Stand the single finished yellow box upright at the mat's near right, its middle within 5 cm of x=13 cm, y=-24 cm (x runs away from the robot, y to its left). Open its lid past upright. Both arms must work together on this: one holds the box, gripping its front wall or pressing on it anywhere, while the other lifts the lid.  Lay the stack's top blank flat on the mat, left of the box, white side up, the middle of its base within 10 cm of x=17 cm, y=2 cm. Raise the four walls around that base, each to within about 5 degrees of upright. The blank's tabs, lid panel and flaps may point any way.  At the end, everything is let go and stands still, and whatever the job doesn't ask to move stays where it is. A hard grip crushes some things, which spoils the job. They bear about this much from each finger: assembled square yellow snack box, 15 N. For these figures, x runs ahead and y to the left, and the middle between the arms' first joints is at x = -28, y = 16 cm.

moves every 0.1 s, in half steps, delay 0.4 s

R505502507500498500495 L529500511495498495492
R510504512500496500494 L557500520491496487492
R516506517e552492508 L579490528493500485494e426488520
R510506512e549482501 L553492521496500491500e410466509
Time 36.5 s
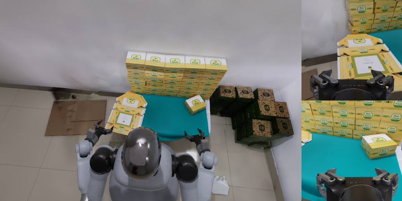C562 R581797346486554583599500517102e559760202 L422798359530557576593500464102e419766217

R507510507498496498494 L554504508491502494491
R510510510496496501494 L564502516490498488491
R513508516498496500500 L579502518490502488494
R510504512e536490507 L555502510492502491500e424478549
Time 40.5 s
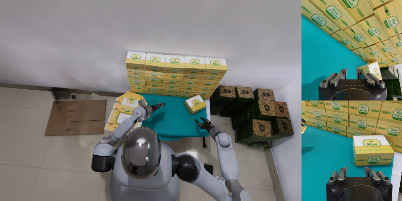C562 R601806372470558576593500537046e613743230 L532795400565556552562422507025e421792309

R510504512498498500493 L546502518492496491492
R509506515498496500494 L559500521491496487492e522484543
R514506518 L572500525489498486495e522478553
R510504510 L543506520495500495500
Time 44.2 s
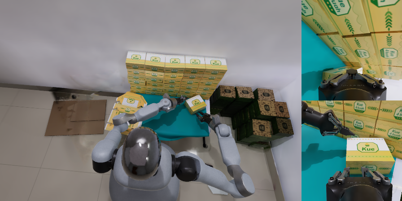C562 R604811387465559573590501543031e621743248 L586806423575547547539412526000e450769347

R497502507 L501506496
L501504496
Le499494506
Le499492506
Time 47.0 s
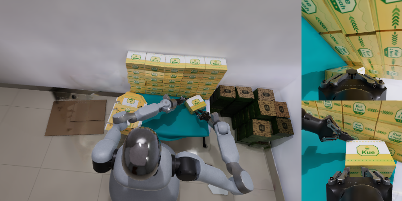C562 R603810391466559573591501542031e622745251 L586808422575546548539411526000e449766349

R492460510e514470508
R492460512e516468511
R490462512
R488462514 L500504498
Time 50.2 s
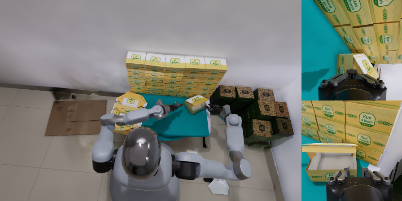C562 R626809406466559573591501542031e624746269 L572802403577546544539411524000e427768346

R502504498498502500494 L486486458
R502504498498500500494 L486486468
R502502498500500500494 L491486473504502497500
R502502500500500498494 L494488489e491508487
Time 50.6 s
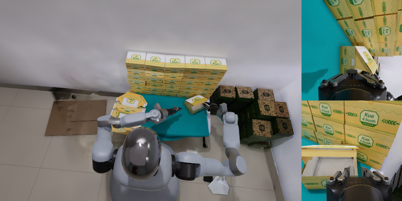C562 R624812411466559574591501541029e622751274 L568801393579544542539410522000e421769344

R502502500500500498494 L493492493e491510487
R498500500500500500494 L495488493
R498498500500500500494 L495488493
R498498500500500500494 L495490495
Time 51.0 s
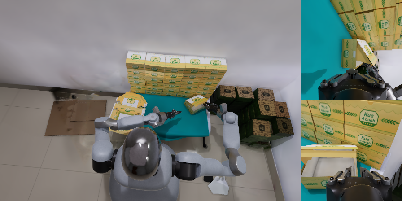C562 R624813411466559574591501541022e622751274 L566800386581543540538410521000e417770341

R500500500500500500495 L493492495502500498500
R502500500500500500495 L493492495
L493492497
L498490498
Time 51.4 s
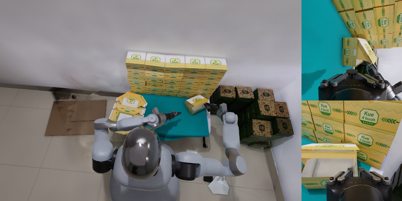C562 R624813411467559573591501541014e622751274 L565800383581543540538410521000e416772340

R500500500500500500495 L496490503
R500500500500500500495 L497492507
R500500500500500500495 L498494509
R500500500500500500507 L498494509
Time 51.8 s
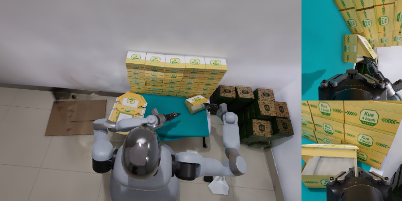C562 R624813411467559573591501541009e622751274 L565800381581543539537410520000e415772339

L498492509
L497494507
L499494504
L501496504
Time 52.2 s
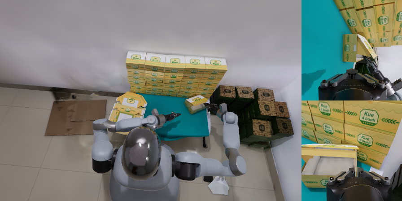C562 R624813411467559573591501541008e622751274 L564799380582542539537409520000e414772339

L500496502
hold
hold
hold
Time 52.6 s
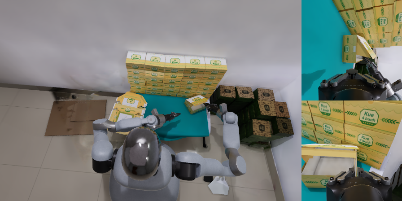C562 R624813411467559573591501541008e622751274 L564799381581542540537409520000e414772339

hold
R500500500500500500514
R500500500500500500512
R500500500500500500509
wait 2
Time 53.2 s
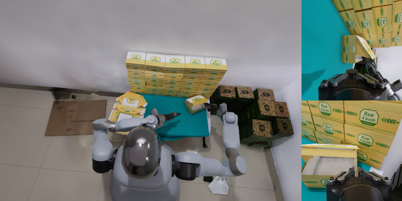C562 R624813411467559573591501541009e622751274 L564799381581542540537409520000e414772339

hold
hold
hold
hold
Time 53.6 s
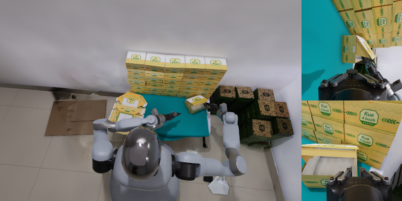C562 R624813411467559573591501541019e622751274 L564799381581542540537409520000e414772339

R501500496
R504498491
R504498489
R502496491
R499496496500500500495
R500498498500500500495
hold
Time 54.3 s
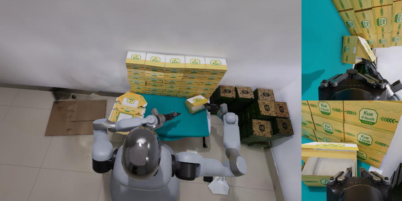C562 R625813410467559573591501541019e622750273 L564799381581542540537409520000e414772339

hold
hold
hold
R498498500500500500495
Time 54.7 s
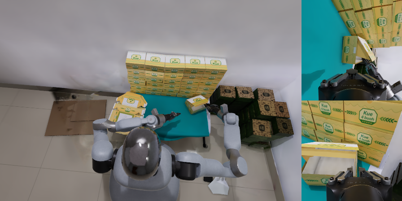C562 R625813409467559573591501541016e622749272 L564799381581542540537409520000e414772339

R498498500500500500495
R500498500500500500495
hold
hold
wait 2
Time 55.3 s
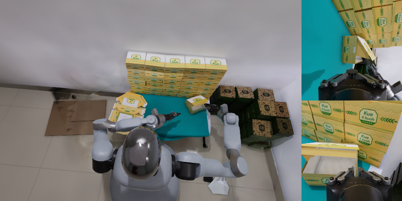C562 R625812409467559573591501541011e622749272 L564799381581542540537409520000e414772339

hold
hold
hold
hold
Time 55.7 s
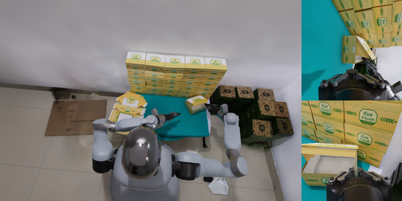C562 R625812409467559573591501541008e622749272 L564799381581542540537409520000e414772339

hold
hold
R500500500500500500495
R500500500500500500495
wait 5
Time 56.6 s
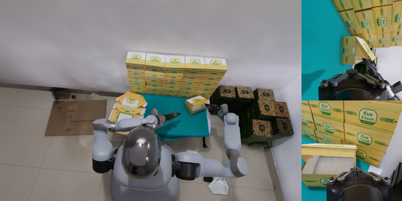C562 R625812409467559573591501541002e622749272 L564799381581542540537409520000e414772339

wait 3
R498500488500506500500
R495498474500512500500
R487500452500520500500
R484500438500524500500
R475506423498526500500
R475508421496530501500
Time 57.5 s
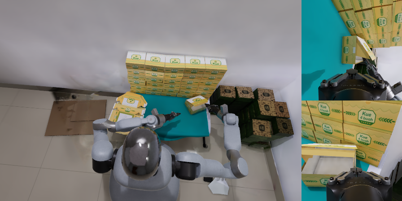C562 R625812409468559574592501539002e622749271 L564799381581542540537409520000e414772339

R470508430496524501500 L529508494500504500500
R473504444498520500500 L559514491
R481502453500518500500 L573520488500506500500
R484500470500512502500 L546516493
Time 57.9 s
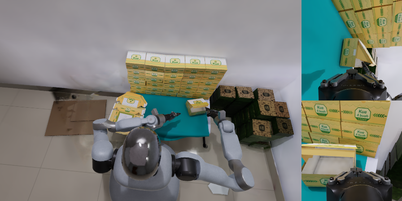C562 R624811397485558580598501518002e623744254 L564799381581542540537409520000e415772339

R486500470500512502500 L538516505
R487496466502518500500e481504463 L549514511
R485500472500512502500e491492475 L556512514
R488500490 L546510520
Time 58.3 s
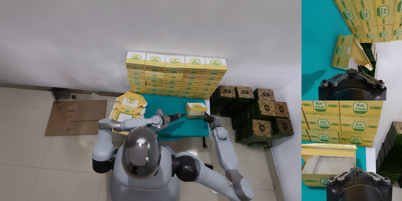C562 R619812386497559580600501503002e618745241 L575800379583541538537409519000e424774341

R503498495 L526486518
R506498491 L512460512
R510500478e501480482 L511444506
R512500467500502500500e497478474 L518440497
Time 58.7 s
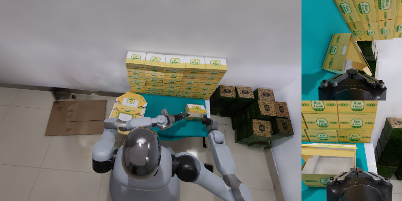C562 R617812381504559580600502494002e615745236 L584802381583542537537409519000e432774342

R516502456 L523446494
R517500452500504500500 L526450495
R521502447 L528458497
R519502448500504500500 L528462499
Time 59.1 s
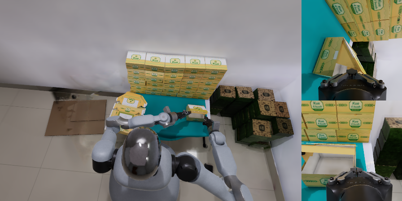C562 R619812378504559581600501494002e615743233 L587795383582542538538409519000e437772345

R521500449 L528470507
R519500452 L525476514
R518500458500504500500 L523484524
R516500464 L522490528
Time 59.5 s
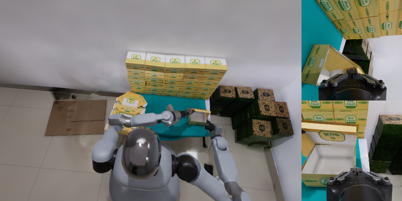C562 R622812369506559580600501492002e611741226 L592786382583542537537409519000e442769348

R508498476 L516498542e516474519
R507498484 L512502551e512472520
R503500493 L478502523
R502502498 L448500485
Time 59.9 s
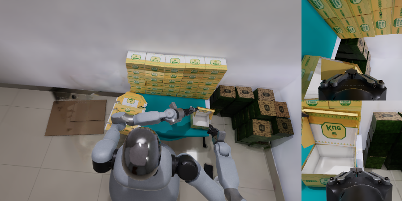C562 R626812360507559580599502490002e607739219 L597781384583542537537409519000e446766350

L436498463
L463498468
R502502500 L459504477499506504500
R502504500 L441510481498506509500
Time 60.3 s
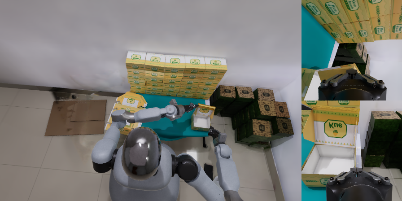C562 R626812358507559580599502490002e605738216 L596781390583542538537409519000e446763352

R504504499 L426512488498504511500
R502502500500502498514 L432508486498506511500
R500500502500500498514 L431512493496508513500
R496500501500500500511 L430514497496508513500
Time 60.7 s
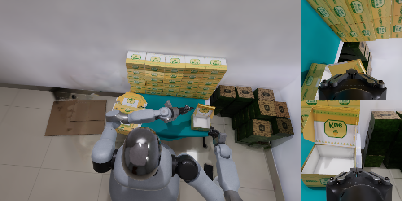C562 R626812358507559580599502490002e605738216 L586781385582544536540410519000e436764352

L455506500500504508500
R500500500500500500516 L455508498500504508500
R498500500500500500516 L442514495496506511500e459500487
R498500500500500500511 L427518502496506513500e452500481
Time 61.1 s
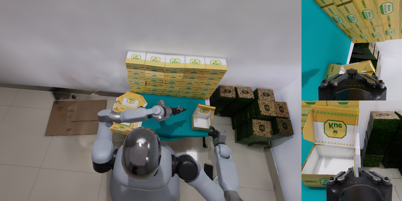C562 R627812357509559580599501489012e605738216 L573784383580551532547414519000e425761352

L457508498497504507500
R499484484 L455510498498504509500
R498468470 L442516493496506513500
R499458462 L427518502499506515500e457498480
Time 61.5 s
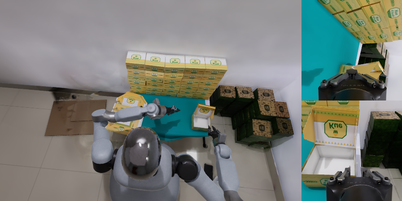C562 R627812358508559580599501489028e605738216 L560787383576559527556419518000e415758351

R499472474 L457508500500504508500e476510480
R499472474 L457510498497502507500
R498464468 L442514495496506511500
R499456462 L425520500497506515500
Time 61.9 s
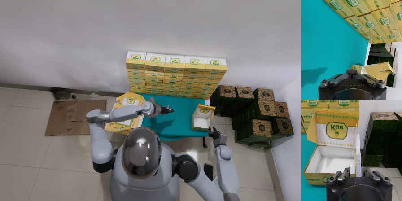C562 R626810355508559580599501489029e603737213 L550790383573564524562423519000e408757349

R499472474 L456508502500504508500e480508481
R500488490 L455510500498504509500e483516477
Re506484501 L444516494496506509500
Re509482502 L427518502496506513500
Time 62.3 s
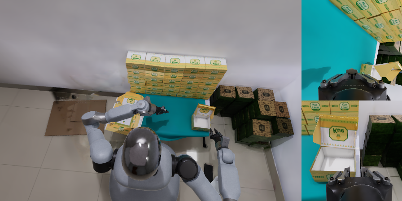C562 R625802348508559580599501489029e598733207 L538793382568571519569430517000e401756345

L453512499498504509500
L455508500498504509500e484508483
L442514495496506511500e481510477
L429518499496504513500
